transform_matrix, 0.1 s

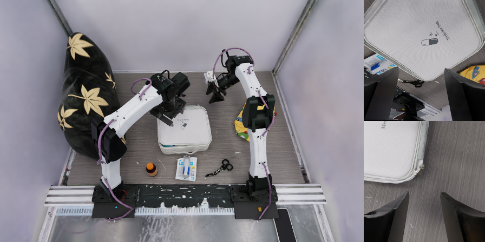R 444 -131 139, -14 78 -61, 97 24 9, 50. L 286 35 201, 23 5 -97, 81 -57 16, 70. Camera -178 -10 947, 51 2 -86, 0 -100 -2
right matrix: -0.212 0.967 -0.137 0.444 0.577 0.238 0.781 -0.131 0.789 0.087 -0.609 0.139; gripper: 0.050
left matrix: 0.542 0.808 0.231 0.286 0.823 -0.566 0.049 0.035 0.170 0.163 -0.972 0.201; gripper: 0.070

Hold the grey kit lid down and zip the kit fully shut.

done
